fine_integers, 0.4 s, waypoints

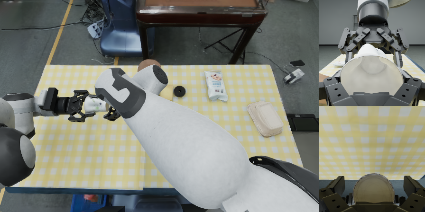R 519 156 203, 0 70 -72, -100 2 1, 85. L 523 208 213, -2 -100 0, -100 2 0, 67. Camera 228 -60 867, 40 -1 -92, -3 -100 0
51890,15644,20260,-17517,17876,7223,8492,52297,20839,21329,11984,-12211,11972,6684

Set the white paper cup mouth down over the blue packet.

51981,17342,18614,-17354,17872,7219,8492,52311,20839,21319,11972,-12224,11977,6632
